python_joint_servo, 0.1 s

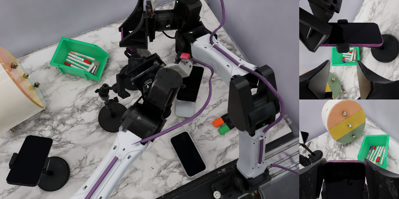R joints 2 124 98 29 -70 23, 528 -122 262, 31 95 2, 89 -28 -35, 71. L joints -57 127 115 -12 -38 40, 430 -128 236, 91 -27 -33, -42 -46 -78, 48. Camera 121 -16 853, 30 -15 -94, -41 -91 1
right.servo_j([0.031, 2.158, 1.713, 0.505, -1.226, 0.404])
right.gripper.move(0.071)
left.servo_j([-0.990, 2.209, 2.011, -0.216, -0.661, 0.704])
left.gripper.move(0.048)

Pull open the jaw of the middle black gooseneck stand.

right.gripper.move(0.031)
left.servo_j([-0.968, 2.265, 2.081, -0.231, -0.632, 0.717])
